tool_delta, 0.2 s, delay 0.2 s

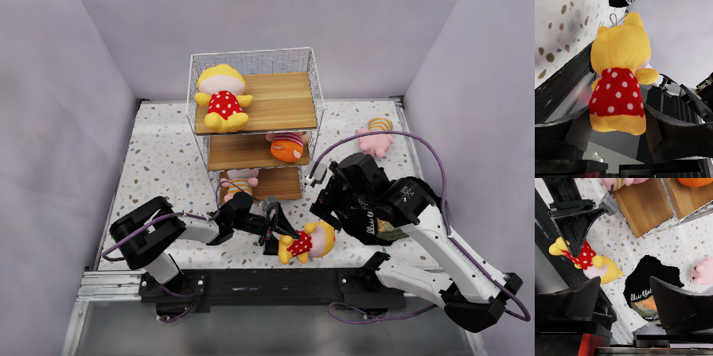R 156 728 317, -49 79 38, 44 -16 88, 88. L 58 846 240, 95 26 -18, 31 -88 36, 77. Camera 980, -1 88 47, 100 1 0

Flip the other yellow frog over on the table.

R500500500500500500501 L489481500499491472459
